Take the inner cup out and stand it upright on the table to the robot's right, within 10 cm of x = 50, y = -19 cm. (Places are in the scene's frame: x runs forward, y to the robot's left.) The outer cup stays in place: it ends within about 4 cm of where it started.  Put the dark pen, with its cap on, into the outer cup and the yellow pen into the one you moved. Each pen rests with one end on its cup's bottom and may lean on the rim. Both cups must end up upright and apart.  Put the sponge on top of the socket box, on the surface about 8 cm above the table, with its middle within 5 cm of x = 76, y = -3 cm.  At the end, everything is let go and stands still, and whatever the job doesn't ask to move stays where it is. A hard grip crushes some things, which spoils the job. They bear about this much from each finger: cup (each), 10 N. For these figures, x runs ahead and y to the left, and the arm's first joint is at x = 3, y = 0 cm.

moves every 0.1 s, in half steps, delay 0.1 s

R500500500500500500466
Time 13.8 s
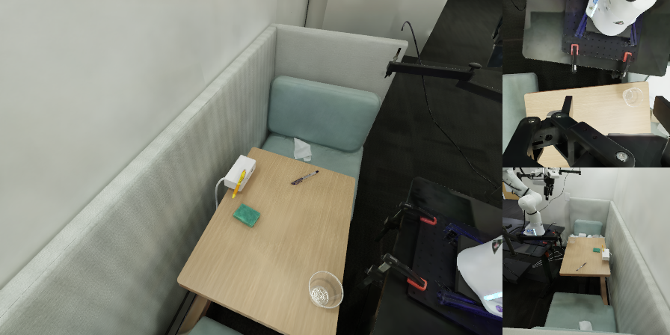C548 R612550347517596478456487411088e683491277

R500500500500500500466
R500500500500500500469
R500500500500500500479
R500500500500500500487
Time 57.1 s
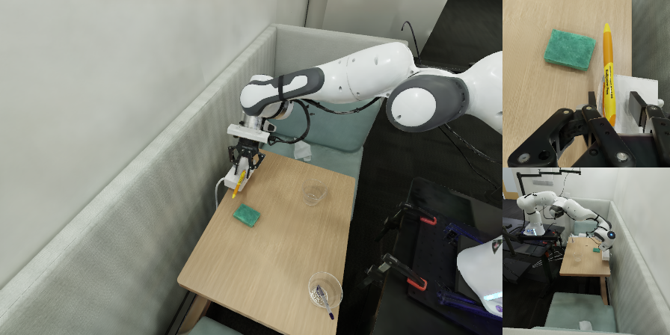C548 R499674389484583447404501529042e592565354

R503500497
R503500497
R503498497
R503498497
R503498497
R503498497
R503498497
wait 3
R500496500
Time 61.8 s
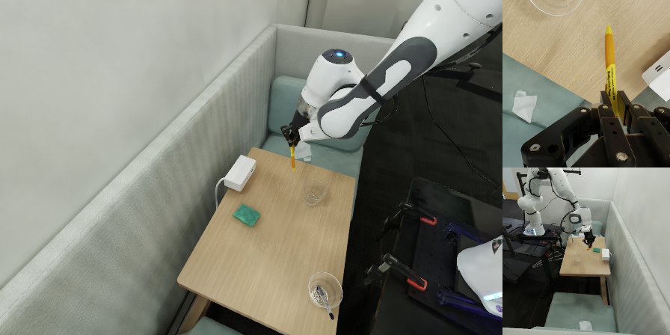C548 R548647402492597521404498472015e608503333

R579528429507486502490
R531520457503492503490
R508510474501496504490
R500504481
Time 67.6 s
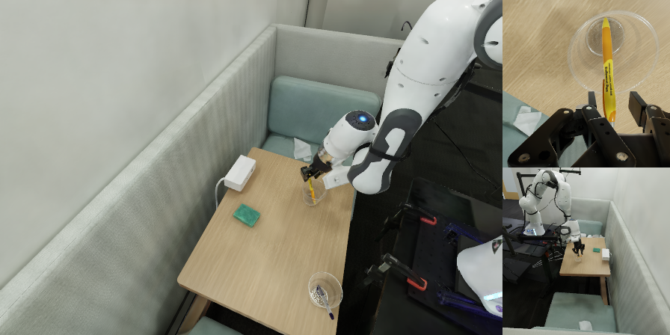C548 R563675391491596525407500464042e594517335

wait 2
R504482494
R509466488
R498448484
R487434481500498500500
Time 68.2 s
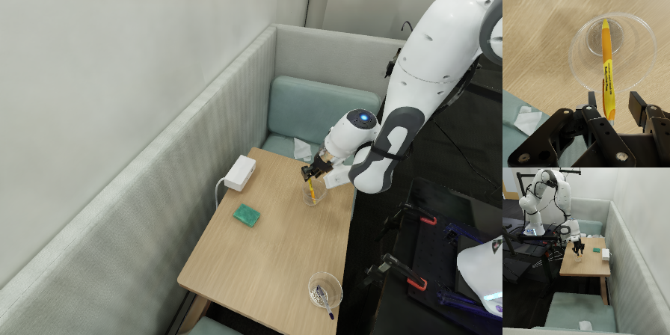C548 R563673390490596525407500464042e595515335

R461442474499492498500
R440454464496486495500
R410480449493472492540
R388500442490462489540
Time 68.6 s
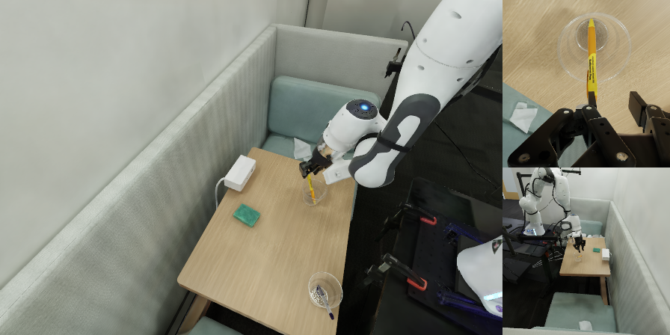C548 R558665386491597523408500460043e599509331

R365522442487452488540
R354538448485446486535
R349554456485442486526
R344572460484442485518
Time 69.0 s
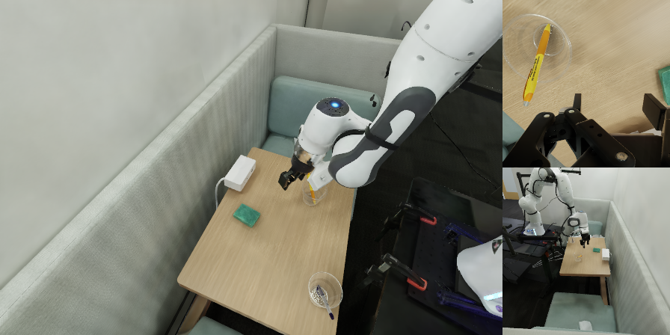C548 R540664373493599513421502439074e598509331

R348584461485446486509
R350592460485450488500
R367588467489464493500
R382584474494476496500
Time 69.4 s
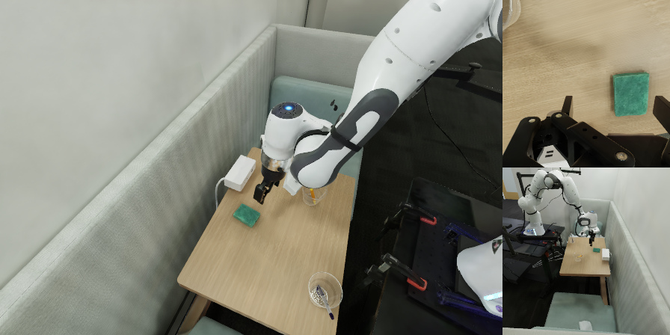C548 R519670364499600502442501419088e593518335

R412572487497488499500
R434562494
R456550501
R472540504
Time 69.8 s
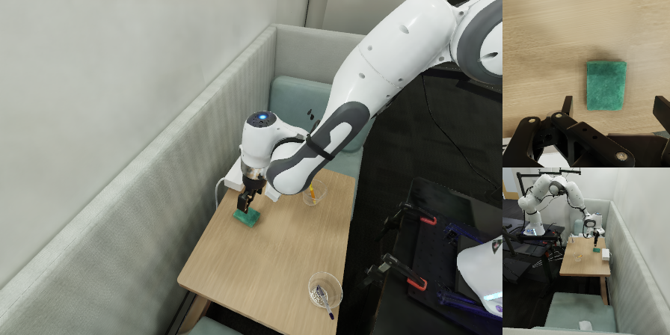C548 R508675360499600499448499415088e588528337

R481534507
R487530507
R489530506
R491530505
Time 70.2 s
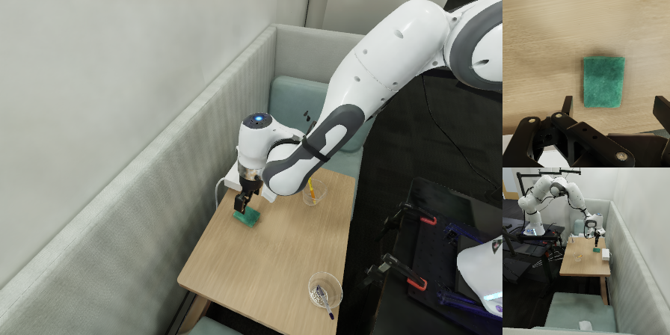C548 R506676360499600499448499415088e587530337

R493528505
R495522504
R496512506
R498502505
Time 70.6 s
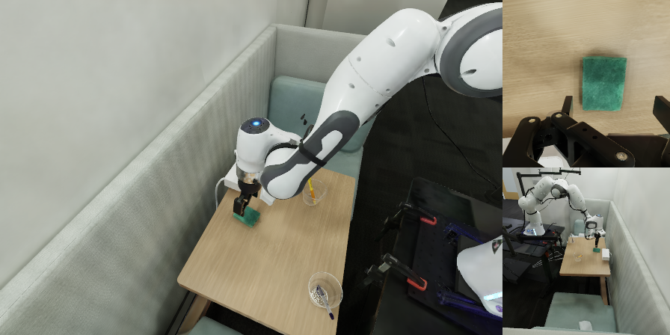C548 R505680360500600499449499414088e585533338

R498496505
R501494502
R503496501
R504496499
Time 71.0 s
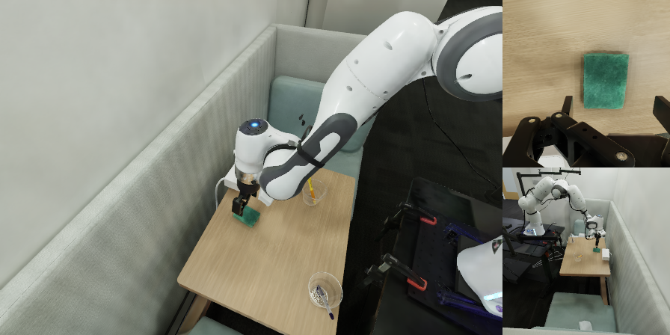C548 R504681360500600500448500414088e585534337

R504496499
R504496499
R504496499
R504496499
R503496497
R504496499
R504496499
R503496497
R504496499
hold
